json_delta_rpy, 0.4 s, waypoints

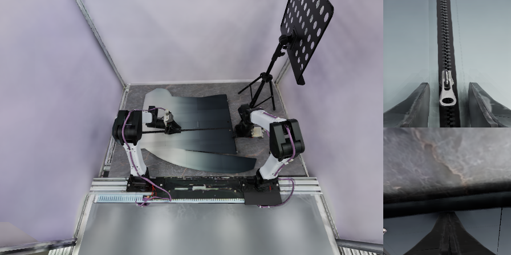R 280 -205 27, -2 4 -100, -100 10 2, 0. L 335 134 35, -1 -97 -24, -100 0 3, 27. Camera -174 23 944, 50 3 -87, 1 -100 -3

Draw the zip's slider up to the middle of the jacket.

{"right": {"position": {"x": -2.7, "y": -1.1, "z": 8.8}, "rotation": {"roll": -1.8, "pitch": 0.9, "yaw": -0.5}}, "left": {"position": {"x": -0.4, "y": 12.0, "z": 24.8}, "rotation": {"roll": 0.4, "pitch": -0.4, "yaw": 0.3}, "grip": 0.33}}
